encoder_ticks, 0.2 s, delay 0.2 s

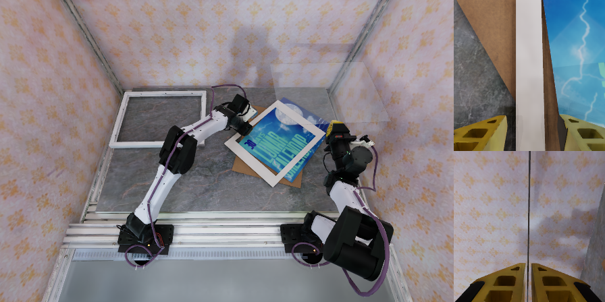R joints -26 63 19 49 -26 92, 340 -385 249, 100 1 7, 7 1 -100, 2. L joints -34 146 125 -36 6 8, 481 -87 34, 36 -41 -84, -74 -68 1, 38. Camera -112 3 852, 49 0 -87, 0 -100 0
1752,2762,2263,2602,1753,3099,2,1662,3710,3469,1643,2119,2137,38

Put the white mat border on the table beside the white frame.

1752,2763,2263,2602,1753,3099,0,1662,3714,3412,1705,2115,2140,39
